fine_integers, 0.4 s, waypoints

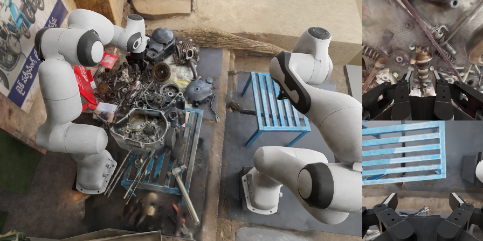R 333 -391 318, 0 1 -100, -100 -1 0, 85. L 540 296 59, -20 7 -98, -30 -95 0, 33. Camera -282 -17 1219, 42 3 -91, 11 -99 2
33312,-39105,31799,-22317,22075,135,8494,53951,29604,5908,-30548,4664,3290,3281

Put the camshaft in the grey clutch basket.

33310,-39104,31797,-22317,22075,136,8494,53349,29613,3017,-30575,4636,3231,3281
